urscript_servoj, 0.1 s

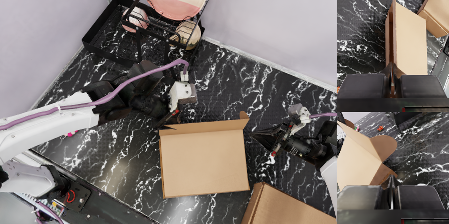R joints -4 121 83 -34 -75 -49, 419 -175 97, 15 96 -25, 90 -23 -36, 0. L joints -28 92 67 -20 34 8, 321 40 157, 27 -77 -58, -81 -51 29, 2. Camera 146 -20 750, 31 17 -94, 45 -89 -1
servoj([-0.0667, 2.1091, 1.4420, -0.5864, -1.3040, -0.8560]) # right
rq_move(255) # right
servoj([-0.4817, 1.6041, 1.1762, -0.3536, 0.5934, 0.1355]) # left
rq_move(250) # left

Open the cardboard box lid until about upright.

servoj([-0.6019, 1.4785, 1.2681, -0.4996, 0.4500, 0.0689]) # left
rq_move(255) # left
